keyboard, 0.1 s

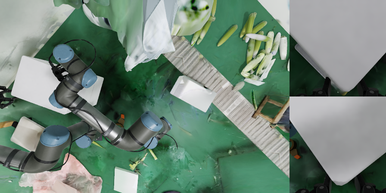R -399 910 34, -24 94 -26, -54 9 84, 39. L -792 914 -78, 41 90 12, 44 -8 -89, 44. Camera 1565, 0 99 -10, 100 0 0

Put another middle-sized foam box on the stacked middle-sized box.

R> a4 s2 x10 L> a4 s4 x9
